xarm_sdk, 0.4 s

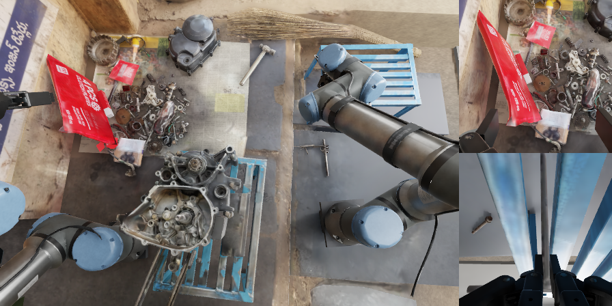R 459 -507 257, -6 -65 -76, 99 -10 0, 8. L 372 451 587, 48 -2 -88, -3 -100 1, 88. Camera 85 -2 1119, 22 1 -98, -8 -100 -2
right.set_servo_cartesian([458.7, -507.2, 257.0, 179.7, 41.0, 84.1])
right.set_gripper_position(80)
left.set_servo_cartesian([372.3, 450.9, 586.9, 179.2, -28.5, -1.3])
left.set_gripper_position(850)

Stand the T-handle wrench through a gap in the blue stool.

right.set_servo_cartesian([458.1, -506.9, 256.2, 179.8, 40.9, 84.2])
right.set_gripper_position(467)
